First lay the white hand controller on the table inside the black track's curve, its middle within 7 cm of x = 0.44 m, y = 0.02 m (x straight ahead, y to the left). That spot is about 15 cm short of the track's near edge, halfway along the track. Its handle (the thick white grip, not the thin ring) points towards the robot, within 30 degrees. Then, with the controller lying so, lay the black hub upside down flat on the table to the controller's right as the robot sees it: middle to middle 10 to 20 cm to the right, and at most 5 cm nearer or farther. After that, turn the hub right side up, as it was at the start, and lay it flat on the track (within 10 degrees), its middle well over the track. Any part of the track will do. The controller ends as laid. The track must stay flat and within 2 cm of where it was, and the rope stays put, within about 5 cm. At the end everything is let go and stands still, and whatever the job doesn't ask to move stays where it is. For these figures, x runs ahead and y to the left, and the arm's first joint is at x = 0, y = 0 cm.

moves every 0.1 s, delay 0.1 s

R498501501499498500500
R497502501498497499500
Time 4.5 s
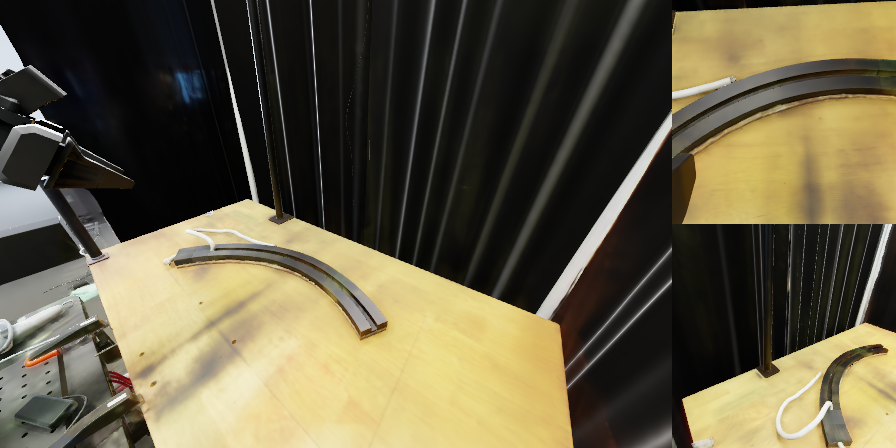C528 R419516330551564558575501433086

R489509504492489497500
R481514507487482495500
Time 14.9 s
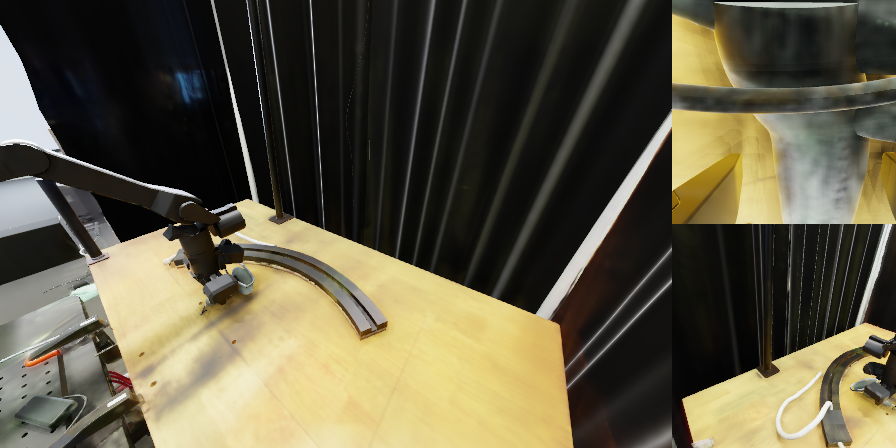C528 R423598346500600500572500431051

R500477500
R500466499
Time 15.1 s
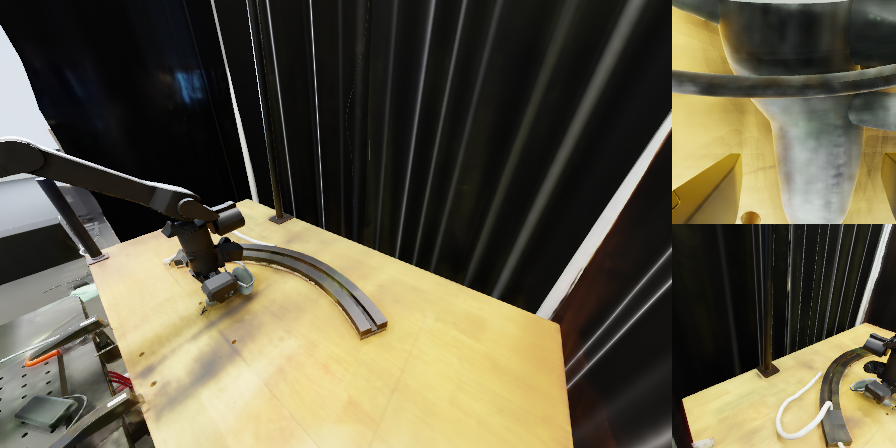C528 R423596346500600500572500431051

R500459499
R499460497
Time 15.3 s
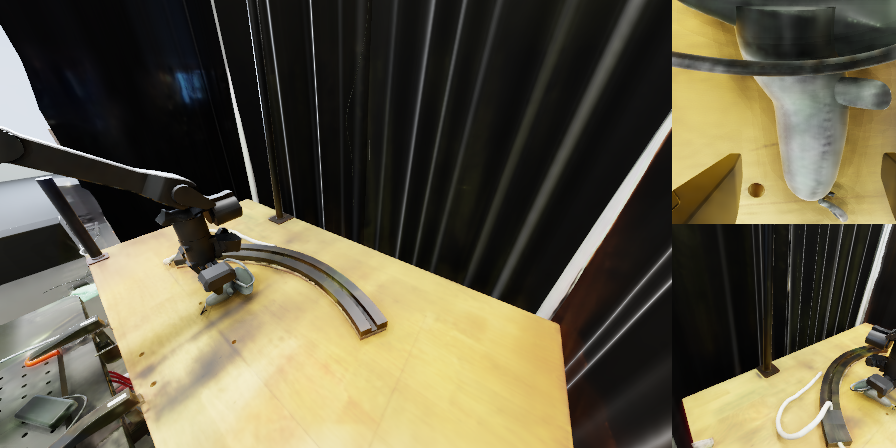C528 R423588346500600500572500431051

R497468487498504503500
R497475477496508505500
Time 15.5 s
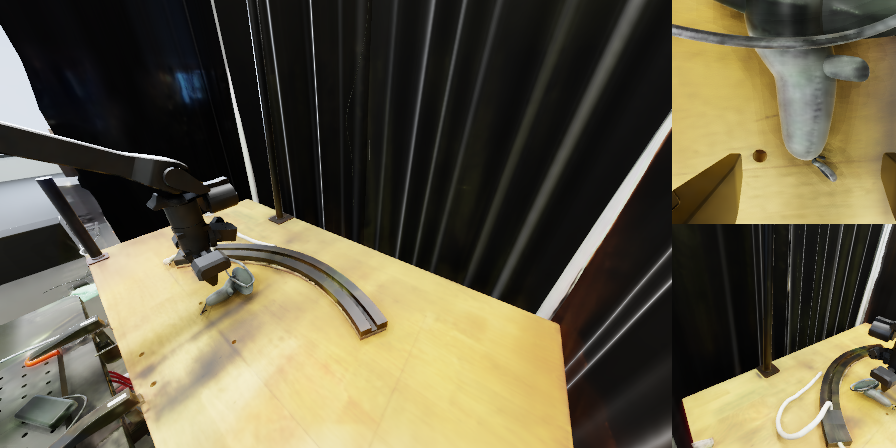C528 R422581345499600500572500431051

R492485458494515510500
R488491445493520514500
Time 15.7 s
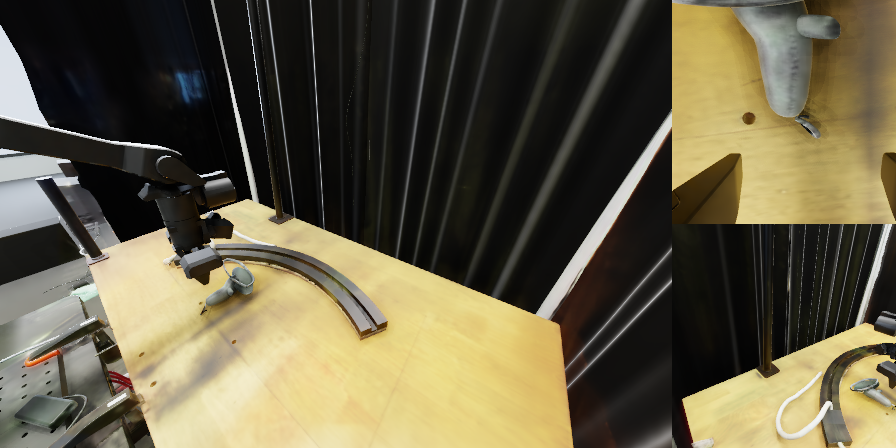C528 R421576339495600496567501426051

R483496435492525518500
R481497432491527519500
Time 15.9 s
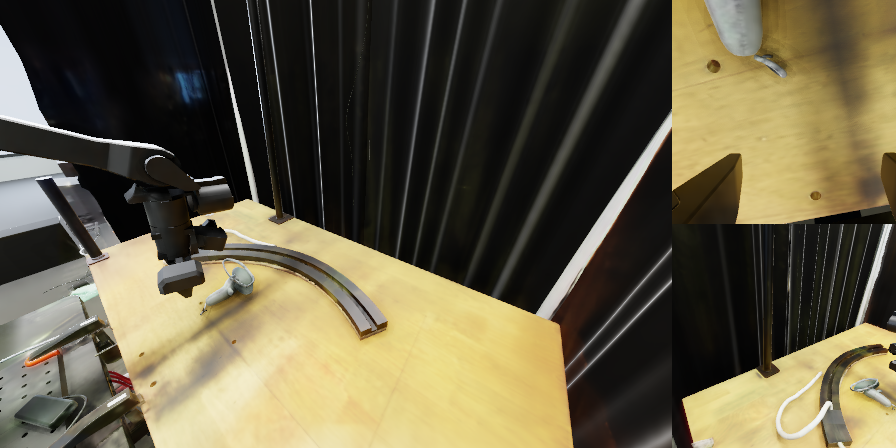C528 R419574328484599494554503416051

R478498432492528520500
R476501434493528520500
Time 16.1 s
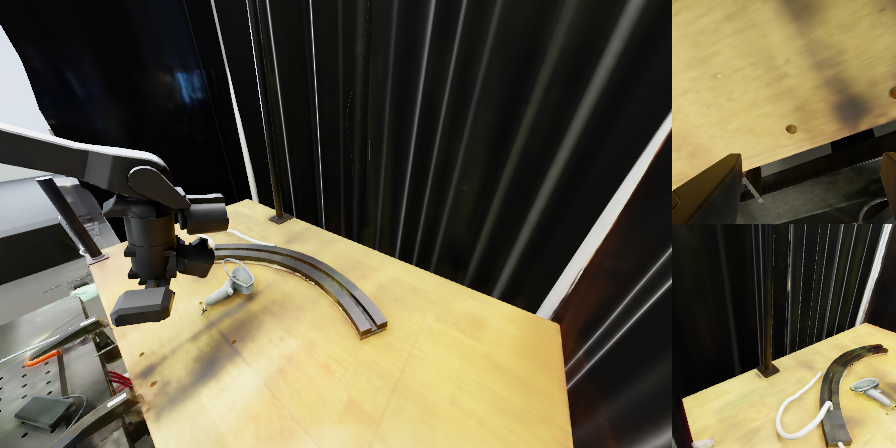C528 R415573314470595492537504407051

R475503439495527519500
R476505443496526518500
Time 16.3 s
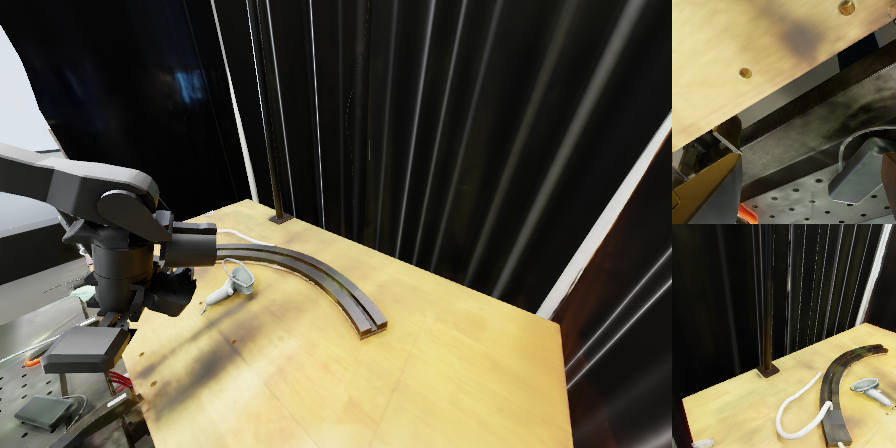C528 R410573301456590495517503402051

R480505456497520515500
R484505468498515511500
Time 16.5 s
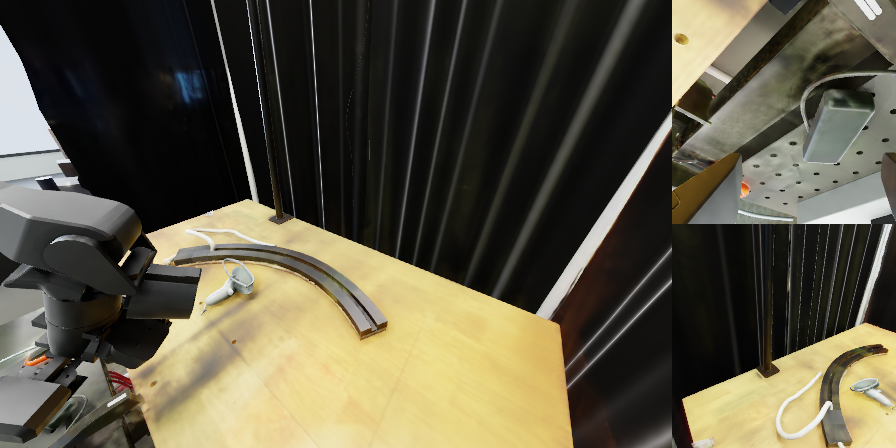C528 R405574291445584502499502400051

R491503483499509506500
R495501491500505503500
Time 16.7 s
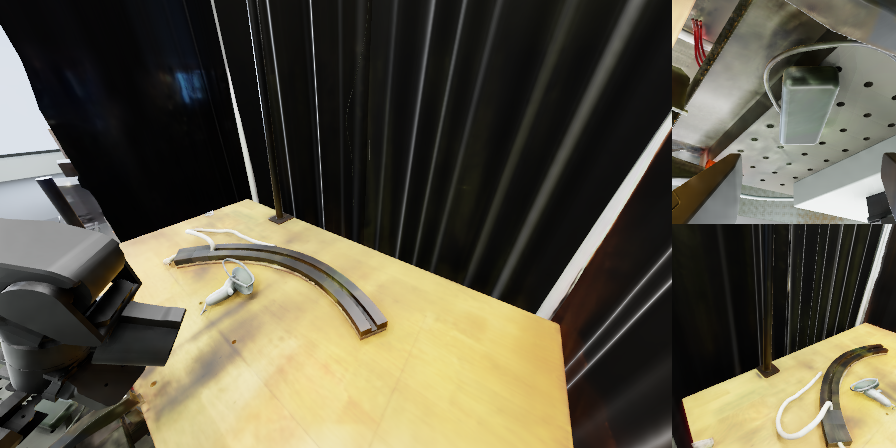C528 R403575285440580506490500400051

R499501497
R499500499
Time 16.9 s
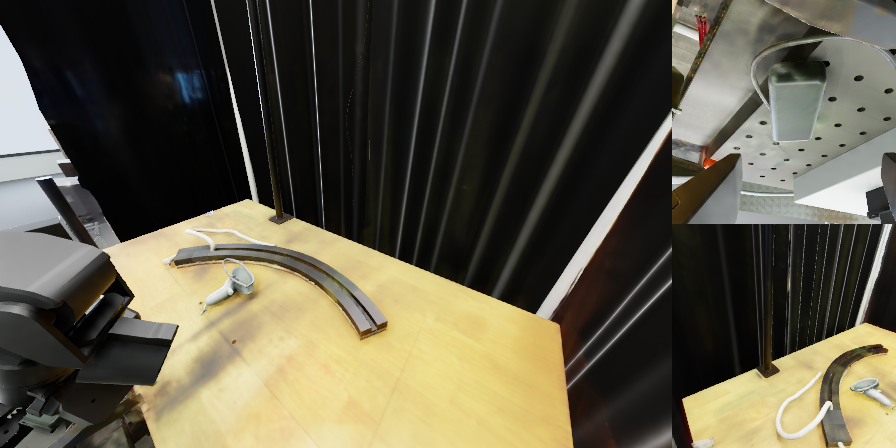C528 R402575284439579507487500401051

hold
hold
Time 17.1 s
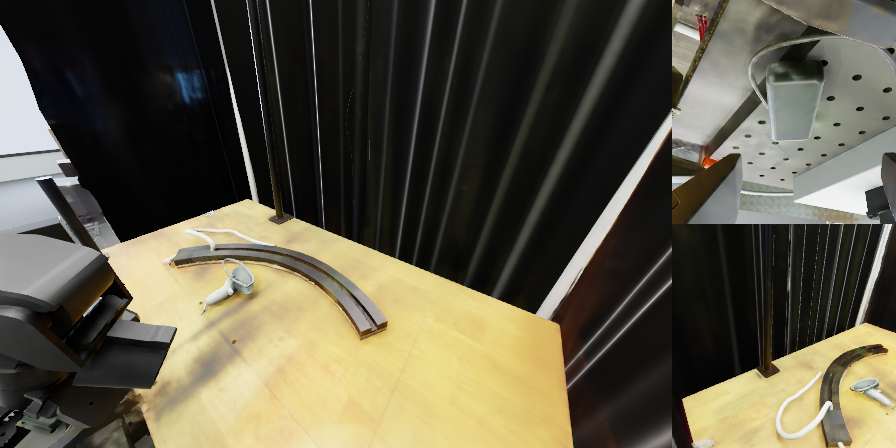C528 R402575284439579508487500401051

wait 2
R498504501
R497507502
R492517504500501501500
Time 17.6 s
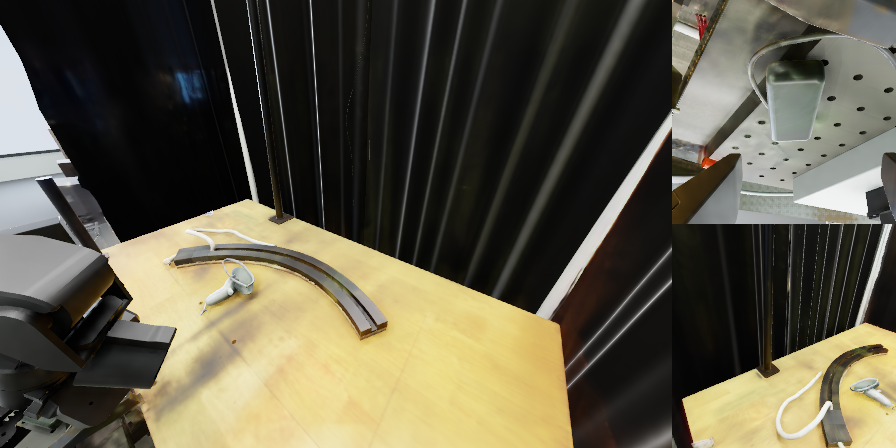C528 R401576284439579508487500401051

R488525505
R486528505
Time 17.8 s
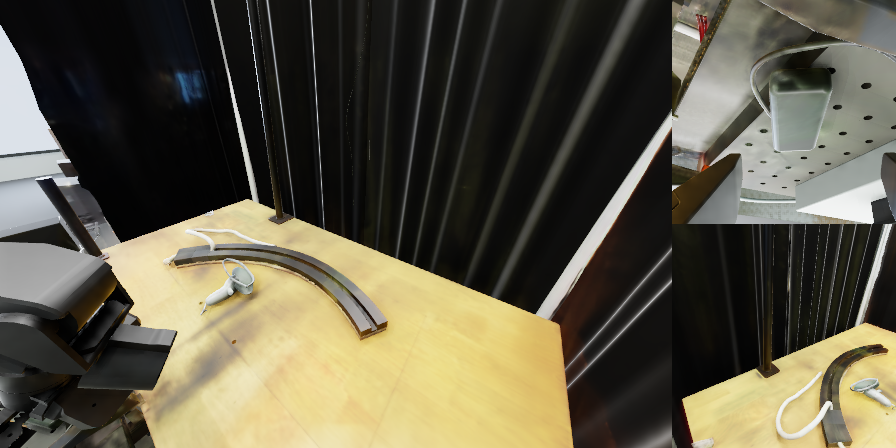C528 R400579285439579508487500401051

R486527503
R489521502
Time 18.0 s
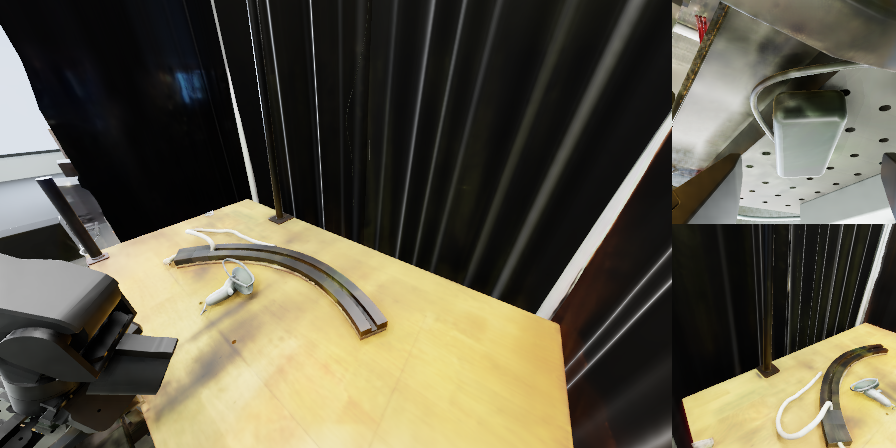C528 R397585286439579508487500401051

R492516501
R496509501
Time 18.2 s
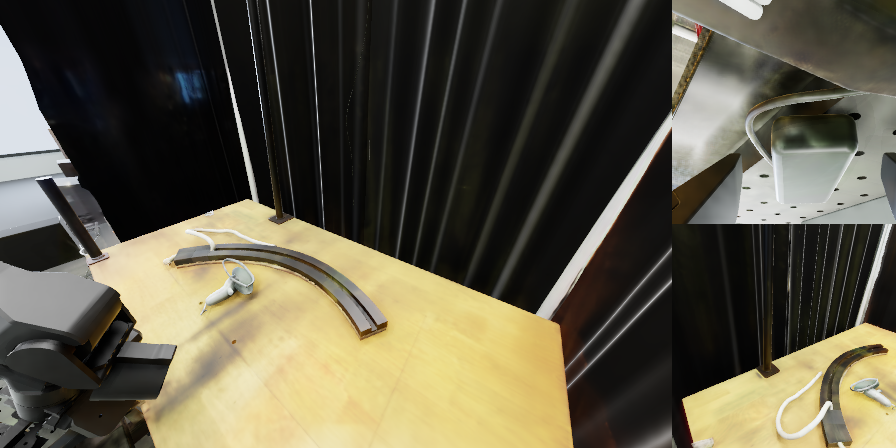C528 R394589286439579508487500401051

R497505501
R499502501500500500495
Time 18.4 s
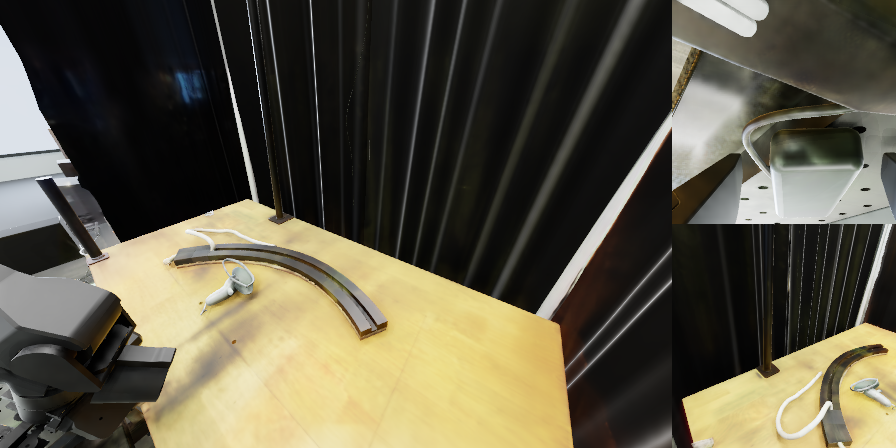C528 R394590286439579508487500401051

R499501499500500500495
R500500500500500500492
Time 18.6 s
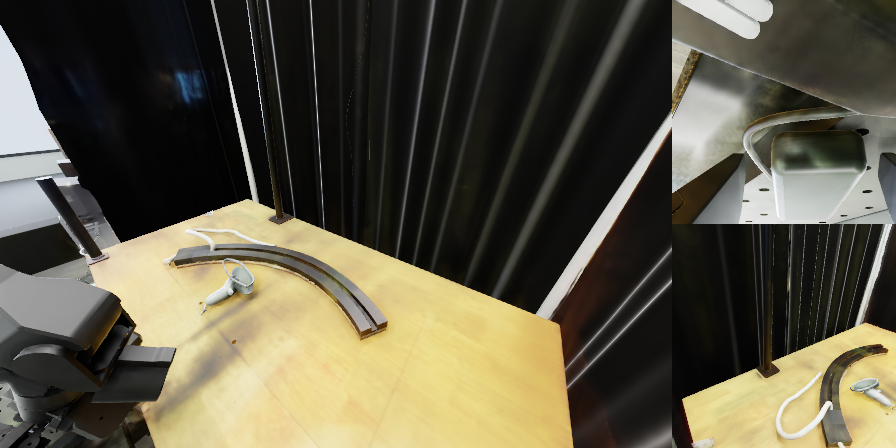C528 R394591286439579508487500401046

R500500500500500500492
R501500500500500500492
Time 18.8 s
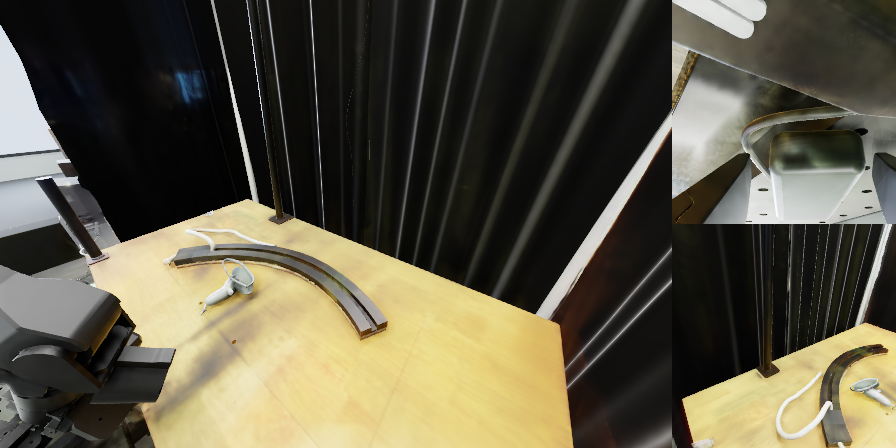C528 R393591286439579508487500401038

R501500500500500500492
R500500500500500500492
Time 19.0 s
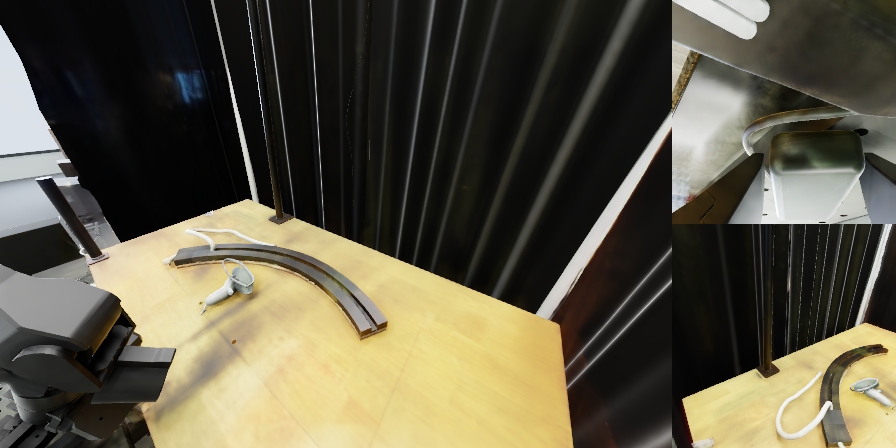C528 R394591286439579508487500401032

R500500500500500500492
R500500500500500500492
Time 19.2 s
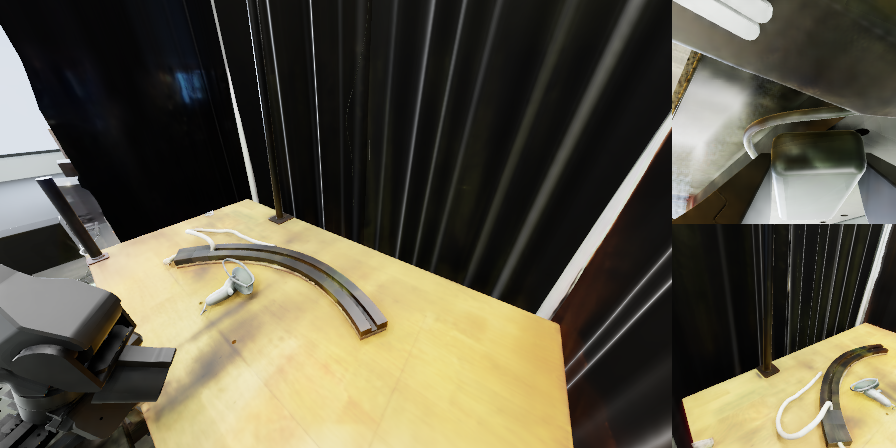C528 R394591286439579508487500401029

R500500500500500500495
R500500500500500500506
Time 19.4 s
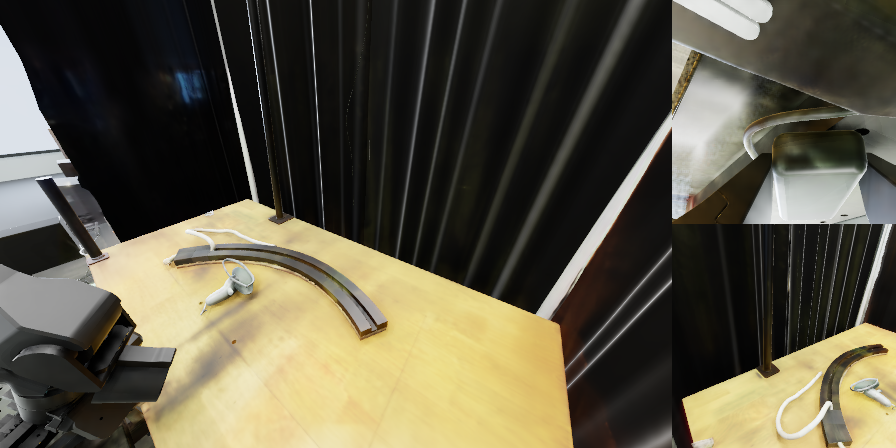C528 R394591286439579508487500401029

hold
hold
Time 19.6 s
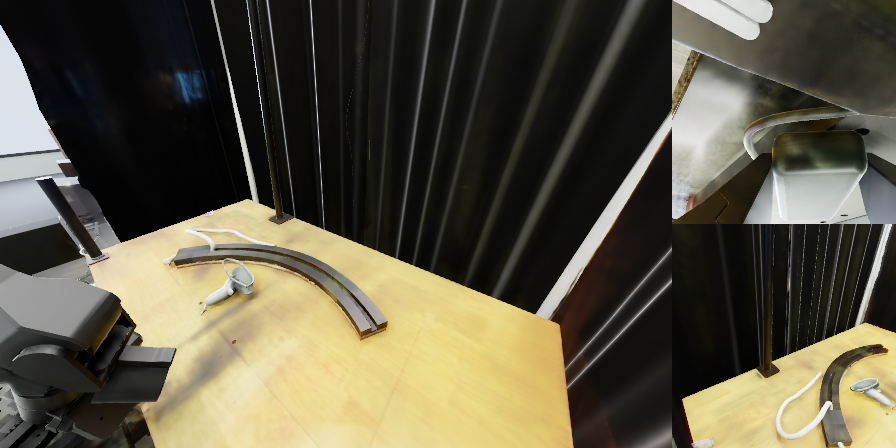C528 R394591286439579508487500401029

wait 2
R500495500
R499490500
R500477500
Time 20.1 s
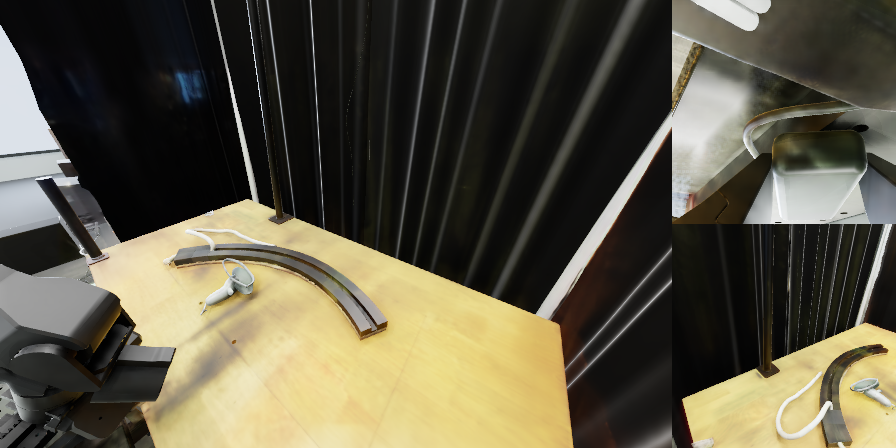C528 R393590286439579508487500401029

R500467500
R504463502501499497500
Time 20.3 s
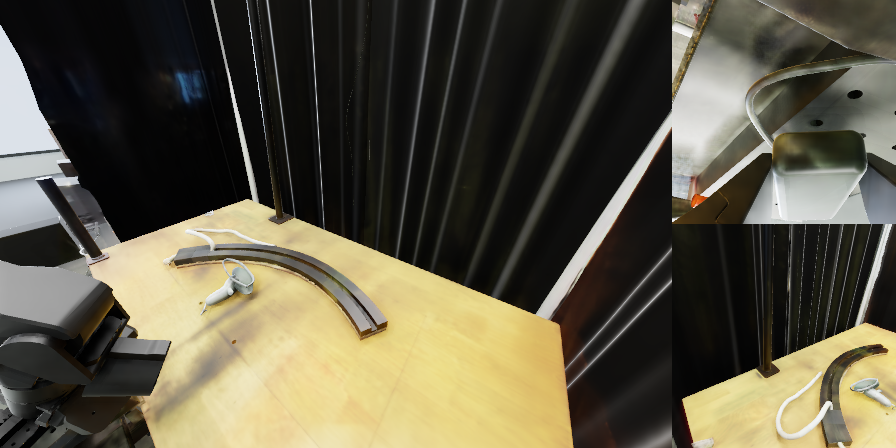C528 R394585286439579508487500401029

R507464504502499495500
R520475512506496486500
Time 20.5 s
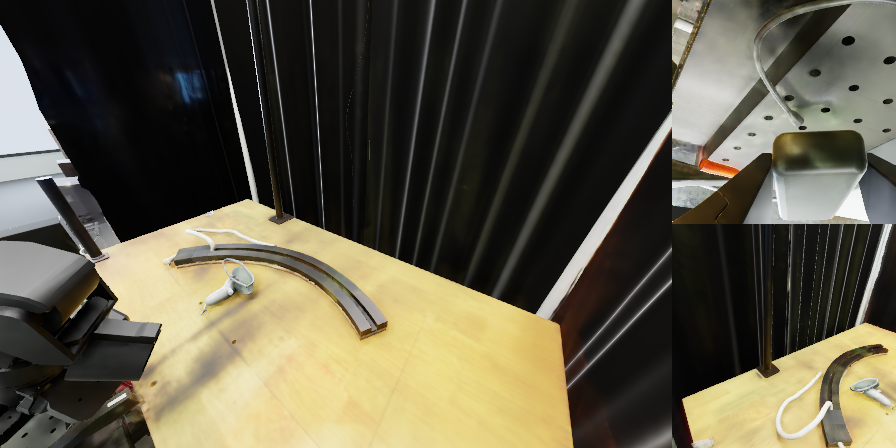C528 R394577287440580508487501401029

R530487519510494478500
R544496528514491469500
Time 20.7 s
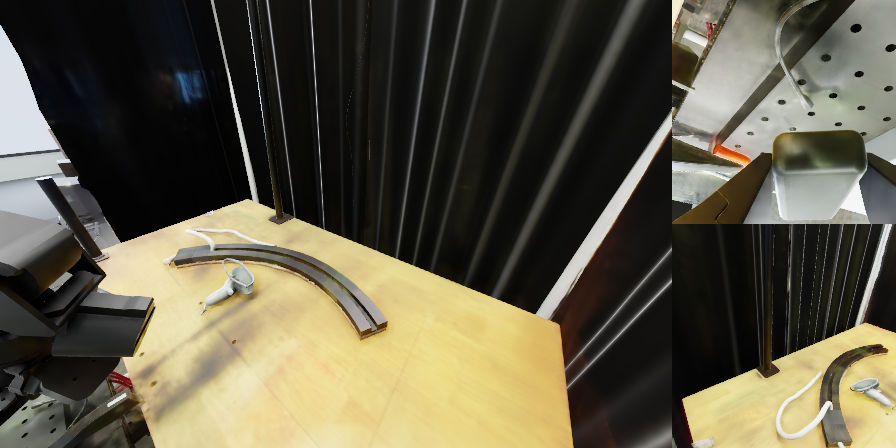C528 R398573289448585510490506401029

R553500533516489463500
R559501536516487459500
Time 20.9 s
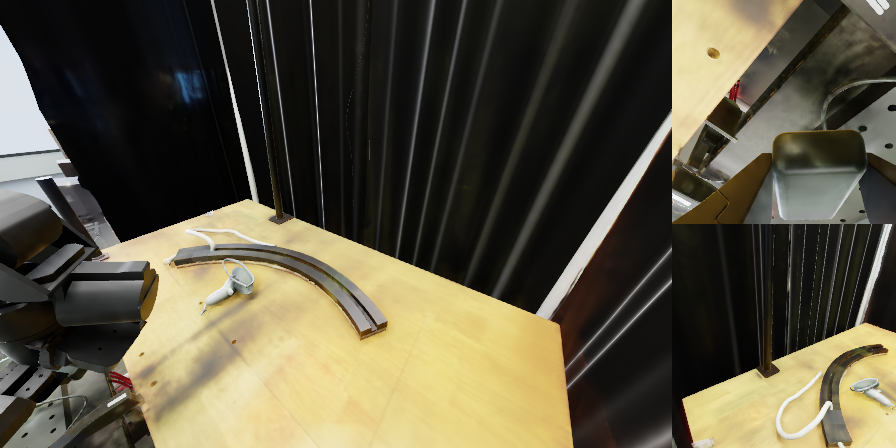C528 R408573295468593517499517402029

R559501537516487459500
R557501537515487459500
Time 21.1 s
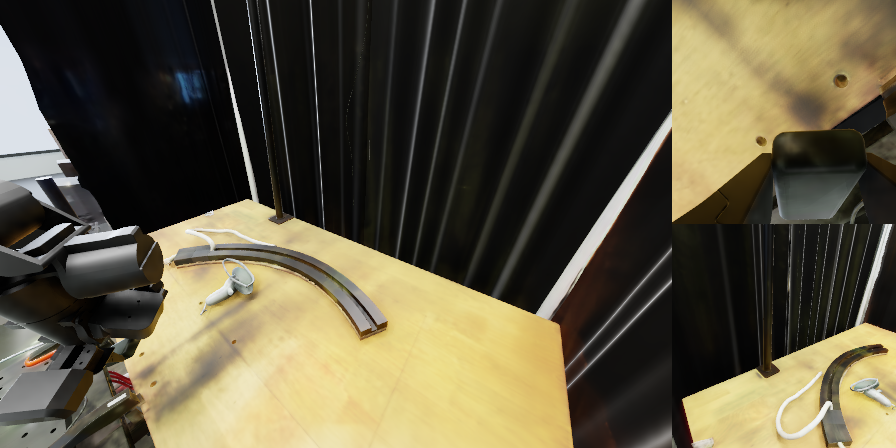C528 R419574302493596526515526405029

R556500537515488459500
R555500536515488458500
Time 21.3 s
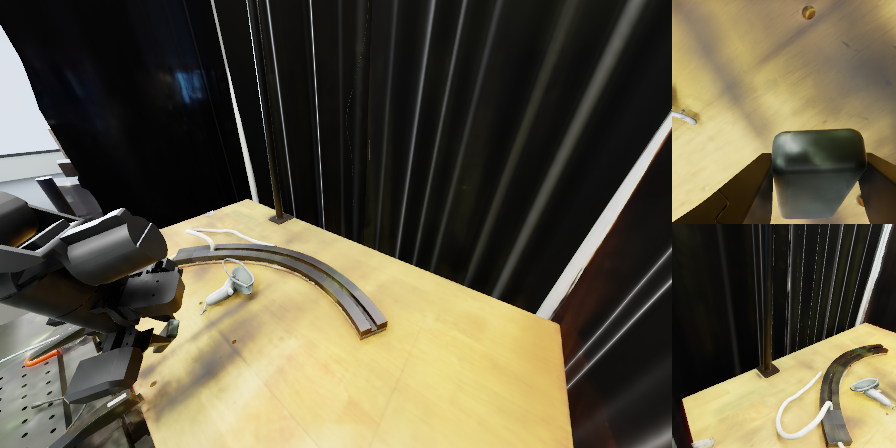C528 R431575309517592536531530410029

R554500536514488458500
R551501536513489458500
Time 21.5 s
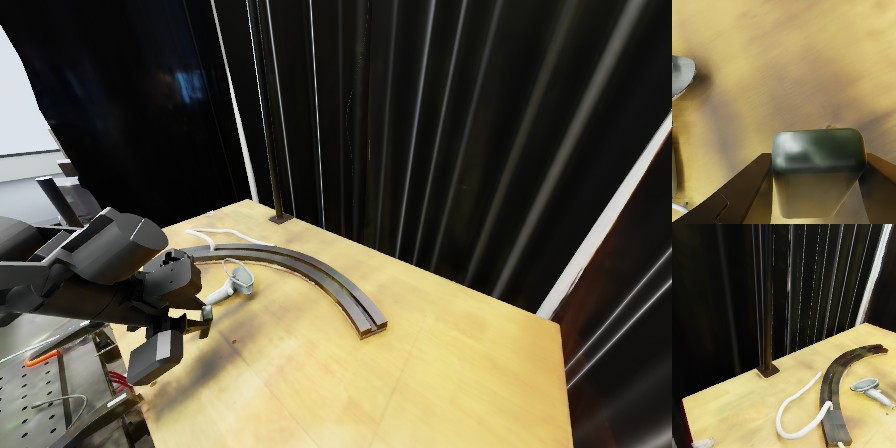C528 R442575316539579547547527416029

R549500535513490458500
R541504529511492463500
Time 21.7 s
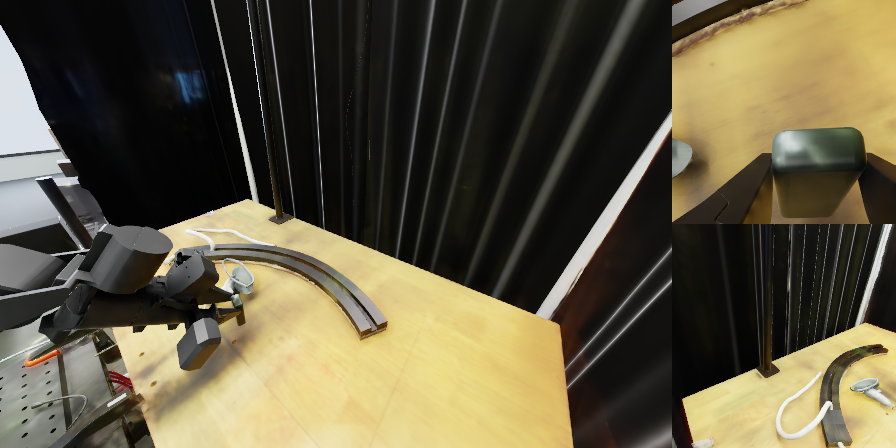C528 R452576324555561557560519422029

R534506525509494468500
R523509518507496478500
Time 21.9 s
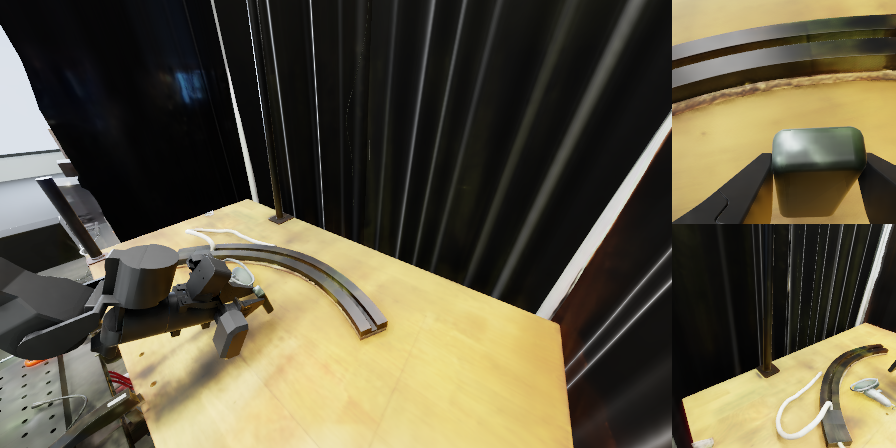C528 R460578329564542564567508427029

R514511511505498486500
R507509504502499493500
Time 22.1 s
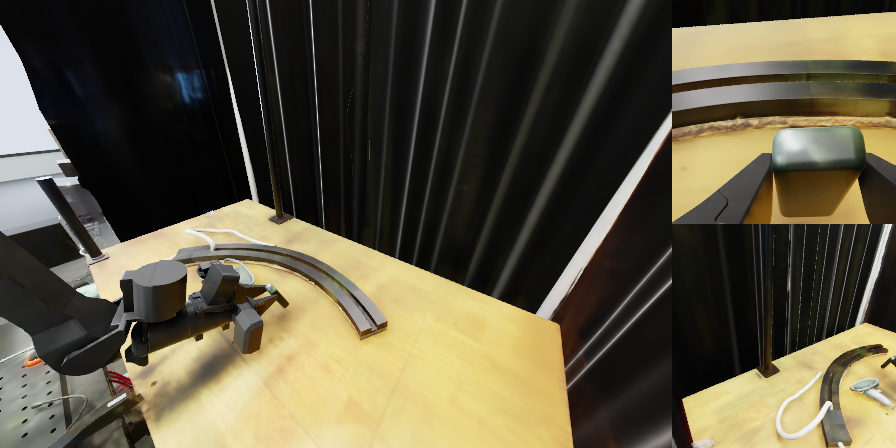C528 R465580333568530567570502429029

R502507502
R501503500
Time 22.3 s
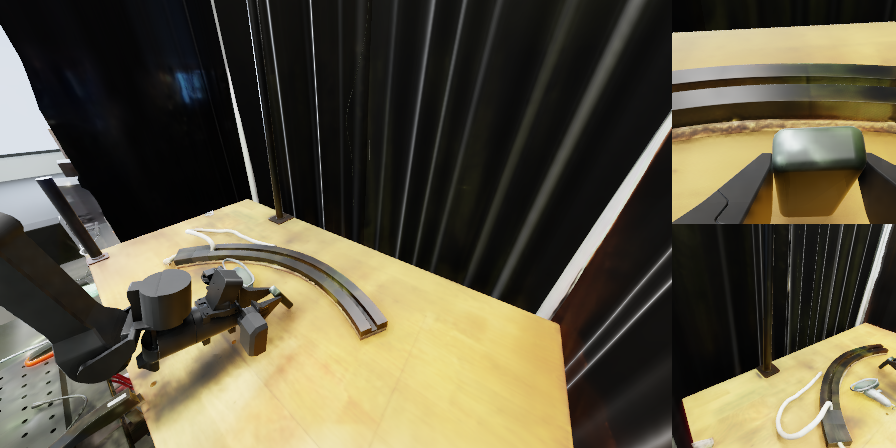C528 R465582333568527568571500429029

hold
hold
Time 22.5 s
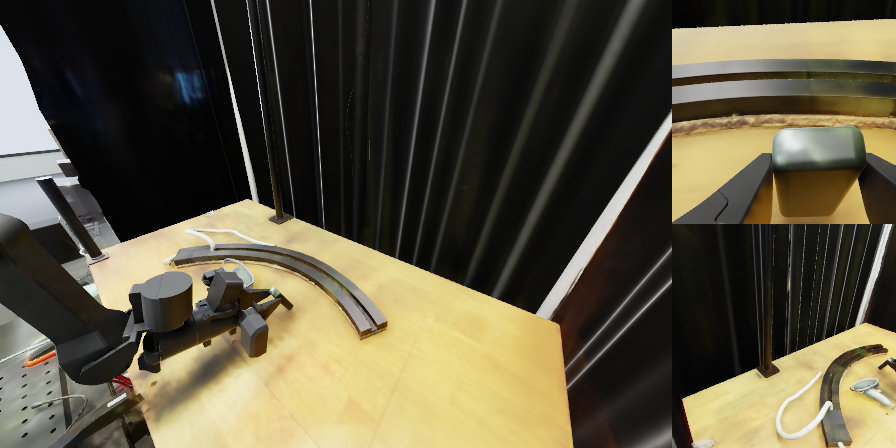C528 R465583333568527568571500429029

R501498501
R501498501
hold
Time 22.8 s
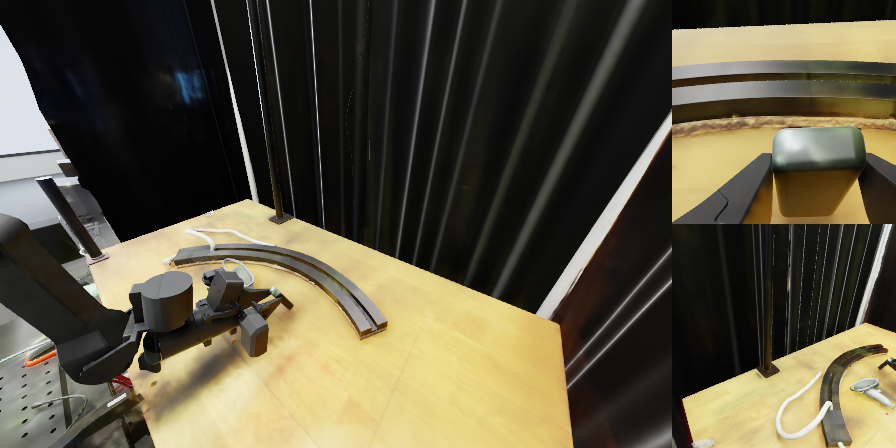C528 R466582333568526568571500429029

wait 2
R500502499500500500509
R500505500
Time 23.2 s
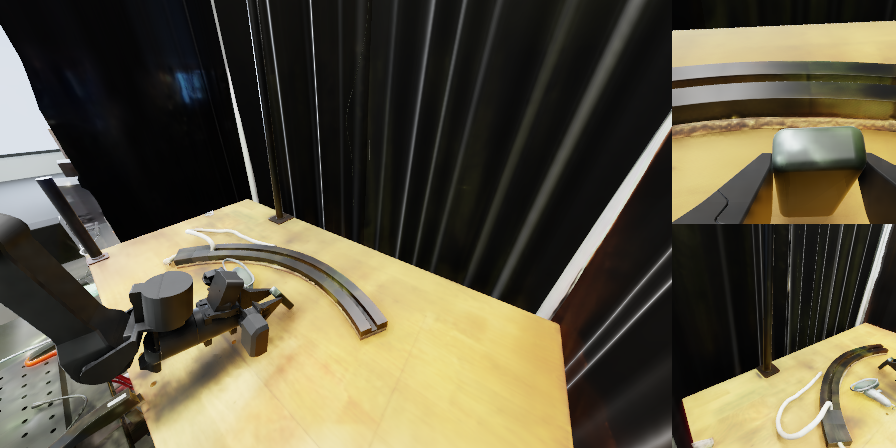C528 R466582333568526568571500429029

R501507500
R501510500
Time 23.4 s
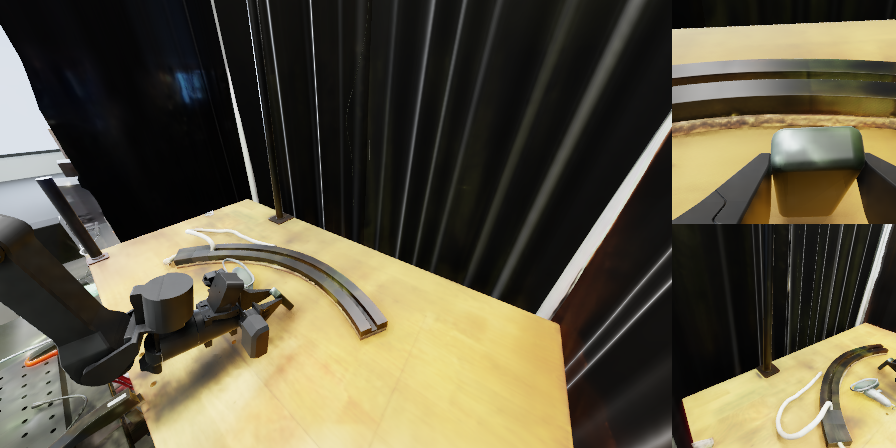C528 R466583333568526568571500429030

R498511496499500501500
R495511494497500502500
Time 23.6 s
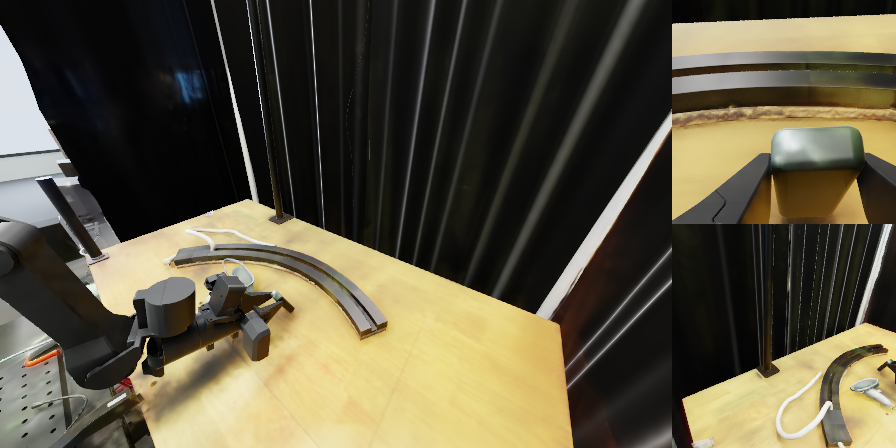C528 R466585333568526568571500429030

R492511491495500504500
R490512490494500506500
